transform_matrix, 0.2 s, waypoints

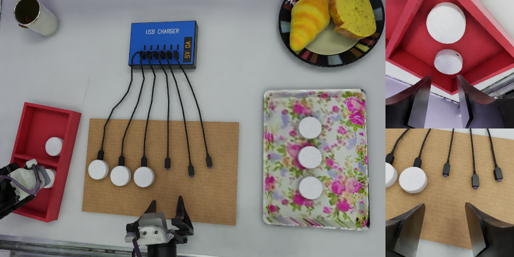R 203 -24 61, 91 17 -37, 18 -98 -1, 59. L 215 351 71, 17 1 -99, -85 -50 -15, 36. Camera 300 -206 705, 11 19 -98, 2 -98 -19
right matrix: 0.369 0.175 0.913 0.203 0.059 -0.985 0.165 -0.024 0.927 -0.007 -0.374 0.061; gripper: 0.059
left matrix: 0.498 -0.851 0.165 0.215 -0.864 -0.504 0.009 0.351 0.075 -0.147 -0.986 0.071; gripper: 0.036

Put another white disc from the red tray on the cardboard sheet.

left matrix: 0.494 -0.857 0.145 0.216 -0.867 -0.499 0.008 0.353 0.065 -0.130 -0.989 0.064; gripper: 0.057
